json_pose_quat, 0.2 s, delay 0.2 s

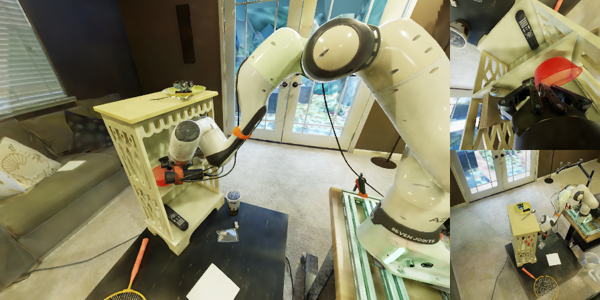R 776 40 440, 55 -29 -78, 66 72 20, 6. Camera 295 474 902, 39 -76 -52, -90 -44 -4
{"arm": {"position": [0.776, 0.040, 0.440], "rotation": [0.329, 0.371, 0.868, -0.025], "gripper": 0.006}}

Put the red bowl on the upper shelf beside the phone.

{"arm": {"position": [0.775, 0.043, 0.439], "rotation": [0.334, 0.369, 0.867, -0.020], "gripper": 0.000}}
